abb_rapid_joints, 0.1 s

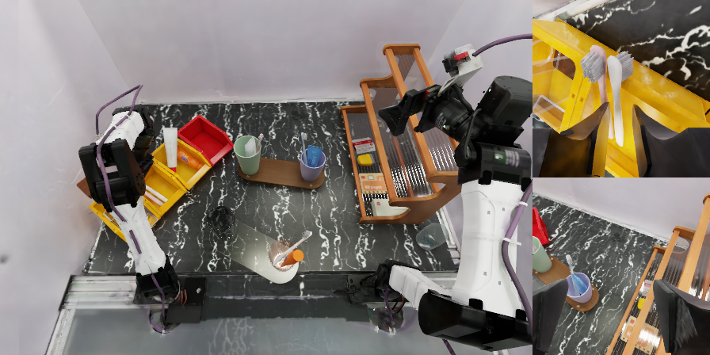R joints -14 63 81 -31 -39 -8, 324 -280 407, 89 42 -18, 43 -90 0, 90. L joints 13 125 102 -75 -37 -62, 346 457 70, -24 56 -79, 89 -20 -41, 18. Camera -123 11 849, 51 2 -86, 0 -100 -2
T_ROB_R: MoveAbsJ [-13.8,63.2,81.0,-31.3,-39.2,-7.7], vmax, fine, tool0;
T_ROB_R: g_MoveTo 89.5;
T_ROB_L: MoveAbsJ [12.7,125.0,101.5,-75.2,-37.2,-61.6], vmax, fine, tool0;
T_ROB_L: g_MoveTo 18.5;

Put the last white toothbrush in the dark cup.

T_ROB_R: g_MoveTo 90.2;
T_ROB_L: MoveAbsJ [12.7,124.9,101.3,-74.5,-37.9,-61.4], vmax, fine, tool0;
